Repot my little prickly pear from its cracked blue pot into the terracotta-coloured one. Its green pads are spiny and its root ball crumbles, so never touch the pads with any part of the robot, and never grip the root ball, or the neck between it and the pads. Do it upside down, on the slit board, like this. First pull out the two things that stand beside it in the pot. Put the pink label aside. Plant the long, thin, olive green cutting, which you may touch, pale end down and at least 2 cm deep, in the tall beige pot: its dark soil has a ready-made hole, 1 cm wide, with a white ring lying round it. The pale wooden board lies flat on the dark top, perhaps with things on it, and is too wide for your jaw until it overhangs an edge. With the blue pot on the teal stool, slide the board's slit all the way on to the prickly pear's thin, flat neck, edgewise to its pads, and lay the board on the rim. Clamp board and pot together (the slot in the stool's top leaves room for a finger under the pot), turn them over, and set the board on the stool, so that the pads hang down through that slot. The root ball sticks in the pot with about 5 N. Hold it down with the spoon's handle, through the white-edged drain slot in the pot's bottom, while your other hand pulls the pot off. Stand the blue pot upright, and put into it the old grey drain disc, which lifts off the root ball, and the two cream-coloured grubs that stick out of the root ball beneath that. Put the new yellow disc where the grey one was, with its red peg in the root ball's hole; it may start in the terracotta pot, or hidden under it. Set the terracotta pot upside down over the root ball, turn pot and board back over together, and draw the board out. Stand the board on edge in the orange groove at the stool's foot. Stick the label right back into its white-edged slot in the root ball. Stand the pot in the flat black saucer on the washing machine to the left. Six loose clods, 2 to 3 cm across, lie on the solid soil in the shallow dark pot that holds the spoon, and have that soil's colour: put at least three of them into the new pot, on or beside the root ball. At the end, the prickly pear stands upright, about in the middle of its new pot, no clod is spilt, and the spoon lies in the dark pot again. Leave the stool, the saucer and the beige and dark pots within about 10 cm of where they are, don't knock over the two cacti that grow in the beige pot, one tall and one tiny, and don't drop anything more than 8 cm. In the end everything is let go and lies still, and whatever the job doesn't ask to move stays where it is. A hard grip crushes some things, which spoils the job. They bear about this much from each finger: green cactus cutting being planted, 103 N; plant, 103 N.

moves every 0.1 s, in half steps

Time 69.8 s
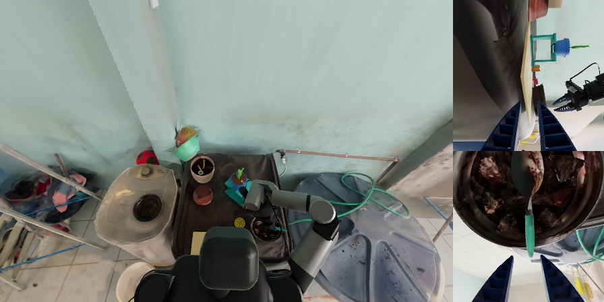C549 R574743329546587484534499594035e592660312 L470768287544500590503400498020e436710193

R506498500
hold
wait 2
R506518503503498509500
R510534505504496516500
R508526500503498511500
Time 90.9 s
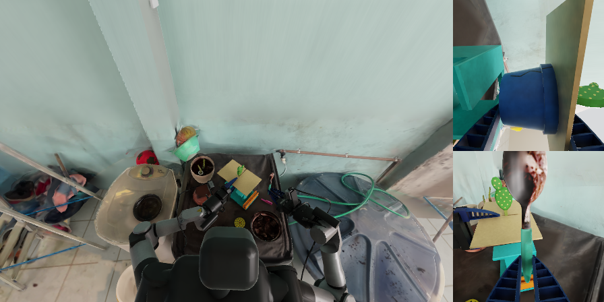C549 R562711364439525575578500563013e612727257 L521722384565500576502400499068e413725310

L504392499
L501394499
L501392499
L500428500529502525490
L500466500552502552490
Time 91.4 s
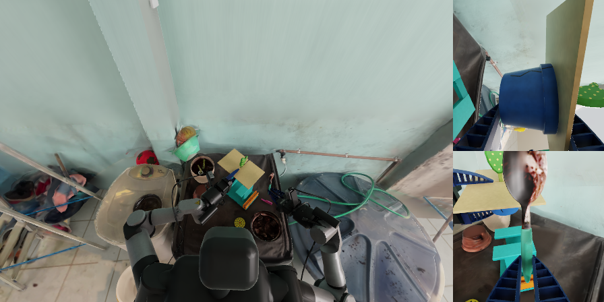C549 R562711364439525575578500563013e612727257 L522703384566499575515402486068e411708317

L500492500556500562490
L500490500556500562490
L501486499558500561490
L501488499558500561490
L501488499558500561490
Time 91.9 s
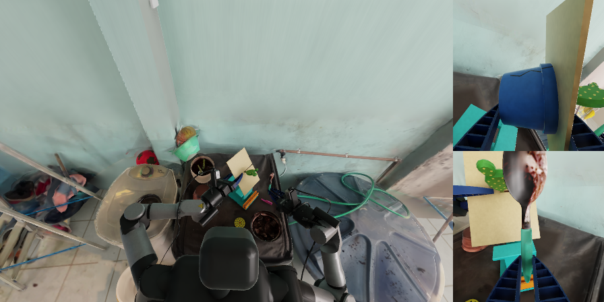C549 R562711364439525575578500563013e612727257 L522704384567500574562445444068e411695319

L500488500558500561490
L500488500558500561490
L500488500558500561490
L500486503556500559490
L500486503556498559490
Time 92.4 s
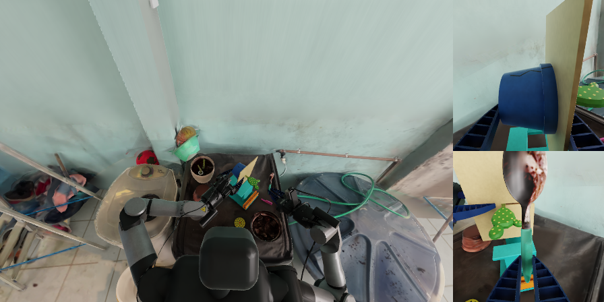C549 R562711364439525575578500563013e612727257 L522704384567501574573520434068e414683320

L499486501558498561490
L500488500558500561490
L504488499558500561490
L503488500558500561490
L503486500558500561490
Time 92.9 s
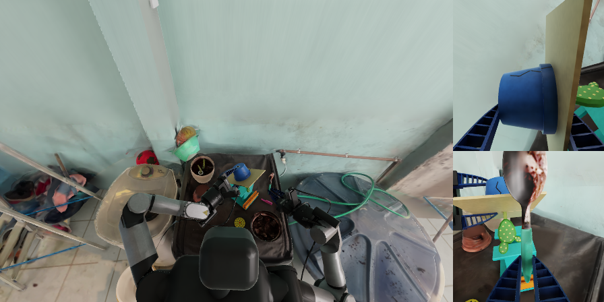C549 R562711364439525575578500563013e612727257 L521704385567501575540584463068e418673320

L501486501556500559490
L501488501556500559490
L501488501558500561490e504490499
L500486503533500535490e494506500
L498486504507498504490
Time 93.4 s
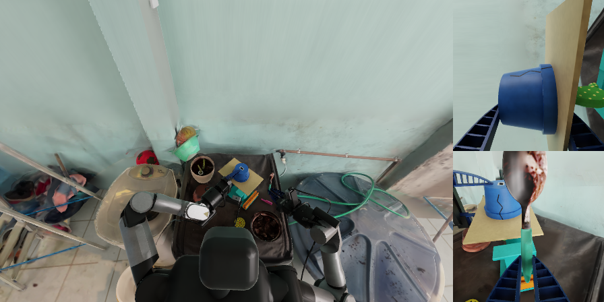C549 R562711364439525575578500563013e612727257 L521704384567502574497600501068e421668320

L498488504
L500490503
L500490500
L500490500
L499492501
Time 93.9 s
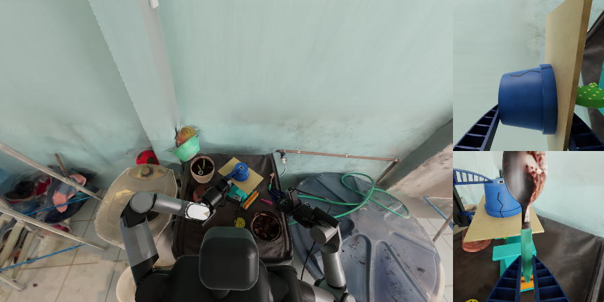C549 R562711364439525575578500563013e612727257 L521703385566501575497600501068e421668320

L499496501
hold
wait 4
L500502503501486499490
L498506507501470499490
L507534499500476500490
